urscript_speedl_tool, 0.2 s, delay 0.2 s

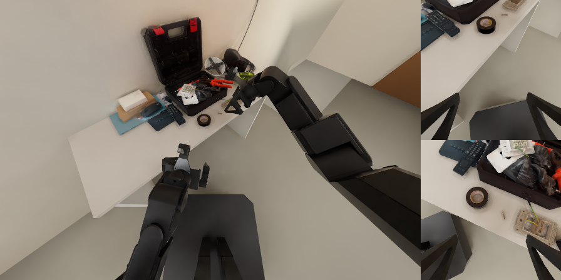R 92 363 395, -56 79 26, 42 0 91, 99. L -68 409 140, 15 67 73, 98 0 -21, 99. Base. Camera 502, 0 87 50, 100 0 0

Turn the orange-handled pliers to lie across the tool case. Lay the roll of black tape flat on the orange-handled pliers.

speedl(in_tool([0.000, 0.000, 0.000, 0.00, 0.00, 0.00]), a=5) # right
rq_move(0) # right
speedl(in_tool([0.000, 0.000, 0.000, 0.00, 0.00, 0.00]), a=5) # left
rq_move(2) # left
set_base([0.046, -0.016, 0.03])
